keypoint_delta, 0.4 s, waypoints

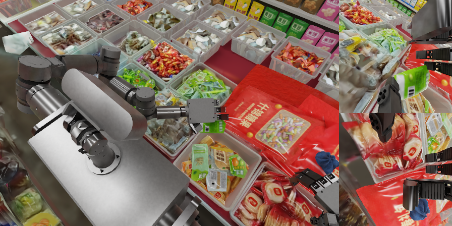R 489 759 127, -1 100 -2, -8 -2 -100, 103, tips -59 -38 150, -92 -154 147, -69 -176 144, -6 -90 65. L 161 769 473, -2 95 30, 87 -14 47, 72, tips -57 74 135, -84 174 130, -44 165 129, -11 105 33. Camera 1009, 0 84 54, 100 0 0

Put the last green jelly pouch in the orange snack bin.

R497501500501499505501500496t500499500i500501500m500501500r500500500 L541559447501502491501498510t500499500i500500500m500499500r500500500
